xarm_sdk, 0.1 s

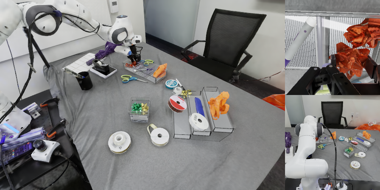R 787 126 33, 15 1 -99, -20 98 -2, 52. Camera 301 -730 599, 38 63 -68, 81 -58 -8
arm.set_servo_cartesian([787.1, 126.3, 33.0, -178.8, 8.5, -168.4])
arm.set_gripper_position(498)

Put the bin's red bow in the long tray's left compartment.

arm.set_servo_cartesian([794.1, 129.3, 34.1, -180.1, 10.1, -168.1])
arm.set_gripper_position(117)
